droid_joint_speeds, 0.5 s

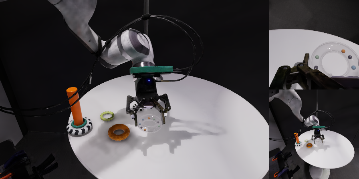R joints 1 40 -4 -93 -37 97 -37, 540 -187 131, -49 -62 -62, -79 61 1, 86. Camera 186 -486 525, 60 63 -49, 72 -69 -1

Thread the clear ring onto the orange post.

[0.26, -0.56, 0.23, -0.53, -0.15, 0.00, -0.03, 0.47]
